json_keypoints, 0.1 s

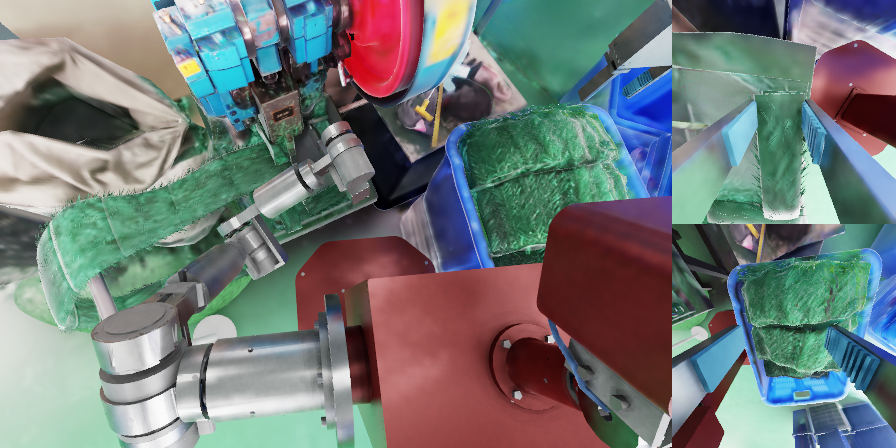R 381 -366 350, -1 -2 -100, 0 -100 2, 74. L 358 78 39, 7 -15 -99, -91 -42 0, 38. Camera 68 177 804, 24 -7 -97, -10 -99 5
{"right": {"points": [382.4, -364.3, 469.7, 380.7, -319.4, 348.9, 380.5, -413.4, 350.5]}, "left": {"points": [349.7, 96.0, 157.6, 332.0, 65.5, 39.3, 384.7, 89.7, 39.4]}}

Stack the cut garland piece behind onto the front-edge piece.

{"right": {"points": [382.4, -364.4, 469.6, 380.8, -319.5, 348.8, 380.5, -413.5, 350.5]}, "left": {"points": [349.3, 95.0, 154.4, 337.1, 66.6, 36.1, 380.0, 86.5, 36.3]}}
